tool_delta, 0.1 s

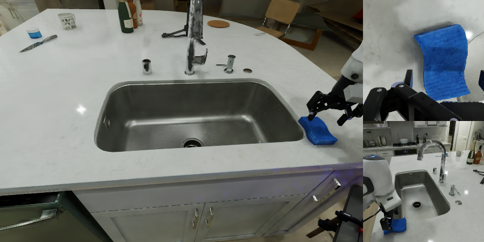R 484 410 441, 0 100 0, -98 0 20, 87. Camera 464, 2 69 72, 100 -3 0

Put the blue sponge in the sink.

R501502537500501500500
